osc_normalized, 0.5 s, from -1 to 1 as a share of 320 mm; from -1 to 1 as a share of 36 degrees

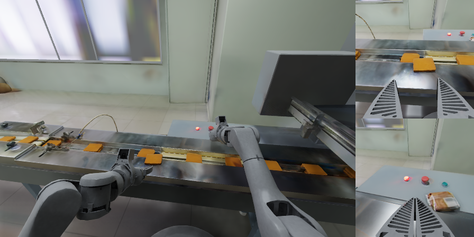R 612 -183 102, 82 6 -57, 7 -100 0, 0. L 333 201 116, 77 -3 -64, -4 -100 0, 98. Base. Camera -119 25 640, 86 1 -50, 0 -100 0

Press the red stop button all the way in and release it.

[0.000, 0.000, -0.001, 0.000, 0.000, 0.000, 1.00, 0.000, 0.000, 0.000, 0.000, 0.000, 0.000, -0.64, 0.070, -0.039, 0.009]
